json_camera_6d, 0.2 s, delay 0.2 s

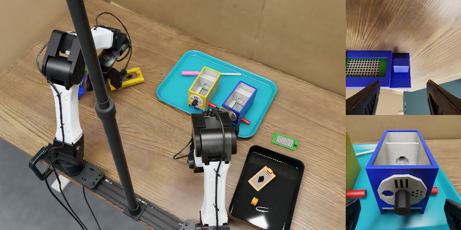R 185 15 1202, 56 -49 66, 81 48 -34, 89. L -303 -119 1266, -55 48 68, 3 83 -56, 53. Camera 1067, -1 -56 -83
{"right": {"position": [0.185, 0.015, 1.202], "rotation": [0.150, -0.727, -0.670, 0.811, 0.478, -0.336], "gripper": 0.089}, "left": {"position": [-0.303, -0.119, 1.266], "rotation": [0.838, 0.283, 0.467, 0.033, 0.828, -0.560], "gripper": 0.053}}

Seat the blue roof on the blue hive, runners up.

{"right": {"position": [0.185, 0.015, 1.202], "rotation": [0.151, -0.728, -0.669, 0.812, 0.477, -0.336], "gripper": 0.090}, "left": {"position": [-0.306, -0.116, 1.272], "rotation": [0.822, 0.312, 0.477, 0.022, 0.819, -0.574], "gripper": 0.053}}
